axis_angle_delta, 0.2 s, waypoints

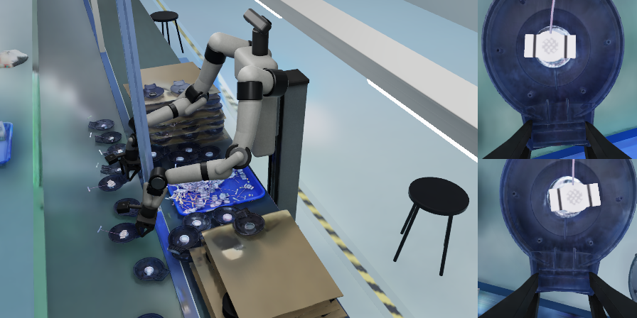R 564 -161 42, 31 9 -95, 30 -95 0, 41. L 559 205 49, 31 -11 -94, -30 -95 1, 42. Base. Camera 643 1531 1245, -27 -78 -56, -94 33 0

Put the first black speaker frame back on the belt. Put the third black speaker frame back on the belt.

right position: 0.7 0.2 -0.7; rotation: 0.26 -0.96 0.12 1.1; gripper: 0.0
left position: 0.7 -0.1 -0.9; rotation: -0.07 -1.00 -0.02 1.0; gripper: 0.0
